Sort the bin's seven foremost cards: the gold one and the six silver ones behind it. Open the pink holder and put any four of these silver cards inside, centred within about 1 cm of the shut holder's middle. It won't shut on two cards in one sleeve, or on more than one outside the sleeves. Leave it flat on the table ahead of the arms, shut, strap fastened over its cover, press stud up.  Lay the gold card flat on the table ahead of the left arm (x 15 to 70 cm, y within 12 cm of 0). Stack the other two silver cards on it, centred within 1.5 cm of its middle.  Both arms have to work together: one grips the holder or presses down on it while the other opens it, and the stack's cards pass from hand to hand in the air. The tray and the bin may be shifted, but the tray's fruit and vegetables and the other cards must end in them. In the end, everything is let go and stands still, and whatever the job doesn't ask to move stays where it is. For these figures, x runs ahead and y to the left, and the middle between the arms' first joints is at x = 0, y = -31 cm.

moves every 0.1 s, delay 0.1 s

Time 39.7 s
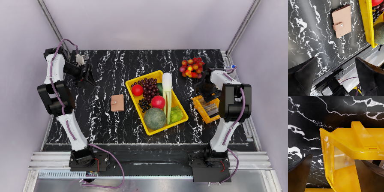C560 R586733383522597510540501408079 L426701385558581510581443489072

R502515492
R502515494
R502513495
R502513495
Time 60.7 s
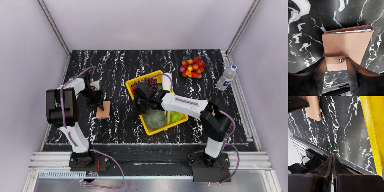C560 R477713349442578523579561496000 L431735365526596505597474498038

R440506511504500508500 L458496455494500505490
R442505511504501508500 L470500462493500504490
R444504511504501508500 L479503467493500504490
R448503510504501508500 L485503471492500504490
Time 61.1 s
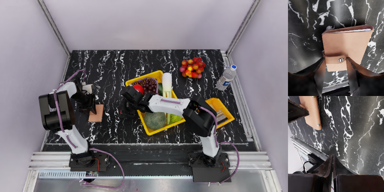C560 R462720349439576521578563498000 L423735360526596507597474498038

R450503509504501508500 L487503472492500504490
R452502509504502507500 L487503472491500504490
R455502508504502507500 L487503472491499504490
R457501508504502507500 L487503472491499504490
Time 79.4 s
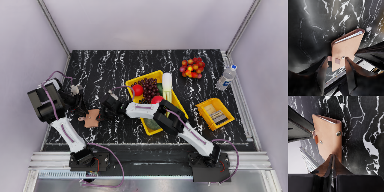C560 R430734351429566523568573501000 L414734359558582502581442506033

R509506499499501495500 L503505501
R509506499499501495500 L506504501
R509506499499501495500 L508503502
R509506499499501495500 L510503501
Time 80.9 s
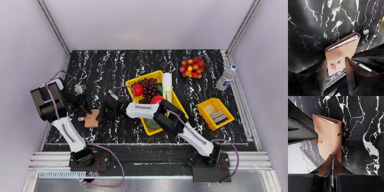C560 R430734351428566523568573501000 L418734360558581500581442503033

R509507499500500495500 L518471500
R509507499499500495500 L524470500
R509507499499500495500 L530470500
R509508499499500495500 L533473499499498497500
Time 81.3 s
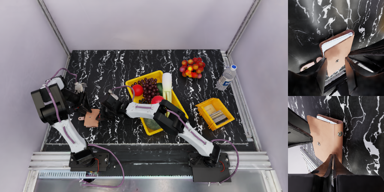C560 R430733351428566523568573501000 L419730360554584501584446500033

R508508499500500495500 L535475497498497495500
R507509498500501495500 L531480496498496493500
R506509499500501495500 L526484495497496492500
R506510500500501495500 L522487494497496492500
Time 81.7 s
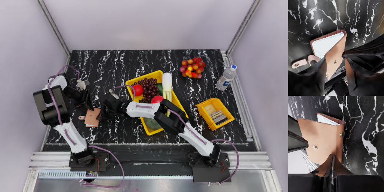C560 R431733352429567523568573500000 L423727362552586502586448499033

R506510501501501495500 L521488493497497492500
R506510501501501495500 L521488493497497492500
R506510500501501496500 L521489493497497492500
R506510501501501496500 L520489493498498492500
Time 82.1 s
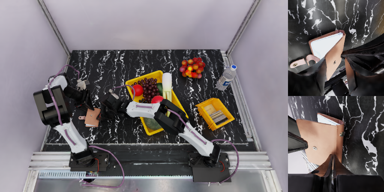C560 R431733352429567522569573500000 L423726362552586502586448500033

R506510501501501496500 L517491493498498493500
R505511501501501496500 L511494494498499495500
R505512501501501496500 L502498497
R505512500501501496500 L496501499
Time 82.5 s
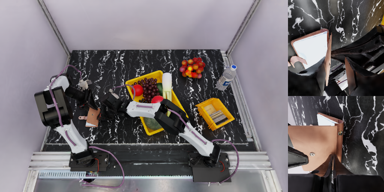C560 R432732352429567522569573500000 L429723360558581502581442502033

R505512500501501496500 L495502499
R505512500501501496500 L495502499
R505512500501501496500 L495502499
R505512500501501496500 L495502499
R505512500501501496500 L495502499
R505512501501501496500 L496502499
R505512500501501496500 L496502499
R505512500501501496500 L497502499
R511507500501501494500 L497502499
R517503500501501493500 L497501499
R526495500501501491500 L503499499
R532480500501500492500 L508498501
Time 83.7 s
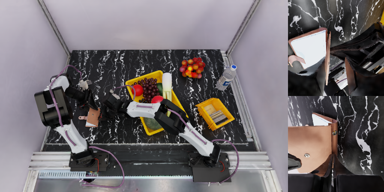C560 R436737351434572522573568498000 L430722359559581500581441504033

R534449503503499495500 L513498506503500502500
R500500500500500500500 L500500500500500500500
R500500500 L500500500
R486500505501501505500 L497502502
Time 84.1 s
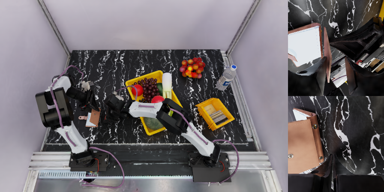C560 R440737350437575521576565497000 L433721357559580497580441506033

R492498506502501503500 L497503505
R495498503 L497504507503501501500
R495498503 L497504508504501501500
R496498504 L496504509504501501500
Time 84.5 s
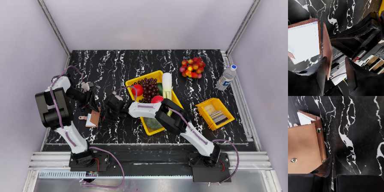C560 R438737350435573521574567497000 L433721355560580496580440508033

R496498504 L496505510505501501500
R496498504 L496505510505501501500
R497498503 L496504509504501501500
R498499503 L497504508504500501500
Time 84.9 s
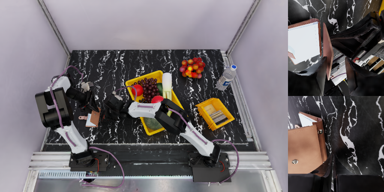C560 R437737351434572522573568497000 L432721356560580496580440507033

R500499501 L498503506
L498502505
L499501503
hold
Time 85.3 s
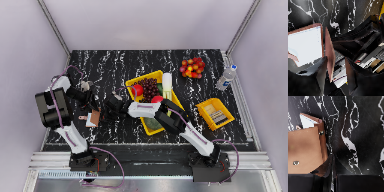C560 R437737351434572522573568497000 L432722357559581499581441505033

hold
hold
hold
hold
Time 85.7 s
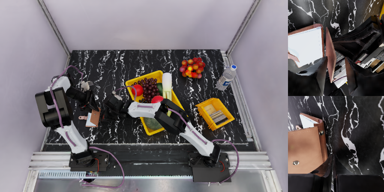C560 R437737351434572522573568497000 L432722358559581499581441505033

hold
hold
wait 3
R503492502501500500536 L500500499499500500467
R506484503503499501536 L500500499499500500467
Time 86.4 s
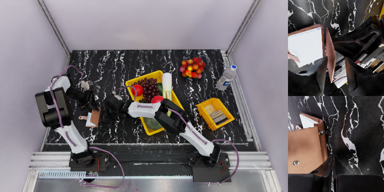C560 R436737351434572522573568498002 L432722358559581499581441505028

R513474504504499501495 L500500499499500500478
R520472502503499499470 L507501495497500498493
R528452502501499499478 L510500493497500497500
R533426505501498500500 L508499493497500498500
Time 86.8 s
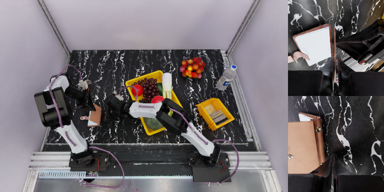C560 R441737351437574524576565500000 L430722359558582501581442504003

R538409509501499501500 L509500497499501500512
R537395512501500503500 L510499504503501502512
R541400514502501502500 L513499509506502503526
R546412513502502499500 L513499513509502504517
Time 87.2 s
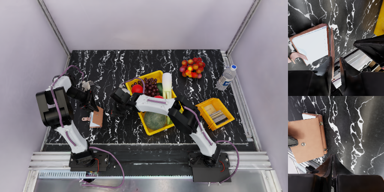C560 R454723353446580525583556499000 L434722358560580497580440506015

R552426518502504497500 L513499516510501504514
R557433522502506496500 L514499517511500504500
R561436525503508495500 L517500515510499503500
R562436527503509495500 L519502514509499503500
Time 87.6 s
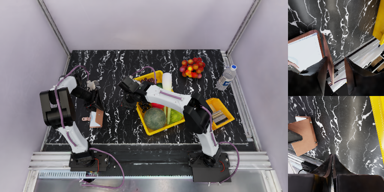C560 R473713359459587526590544495000 L440723359559581497581441503031

R561436526504510495500 L518504513508499503500
R561437525503510495500 L517506514508498503500
R563440523503511494500 L513506514509498503500
R564443522502512494500 L511506514509498502500
